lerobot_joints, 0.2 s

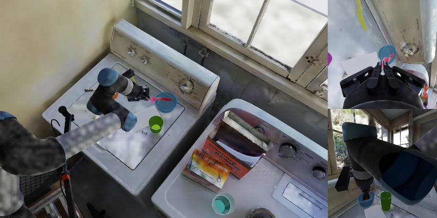R joints -179 -58 93 -152 -107 -60, 740 75 146, 44 -28 -85, 72 -47 52, 6. Camera 319 -397 1227, 35 30 -89, 64 -77 0
{"j1.pos": -179.0, "j2.pos": -58.1, "j3.pos": 93.0, "j4.pos": -151.7, "j5.pos": -106.9, "j6.pos": -60.2, "grip.pos": 7}

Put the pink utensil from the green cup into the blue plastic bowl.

{"j1.pos": -179.2, "j2.pos": -55.3, "j3.pos": 94.3, "j4.pos": -155.2, "j5.pos": -106.6, "j6.pos": -60.2, "grip.pos": 0}
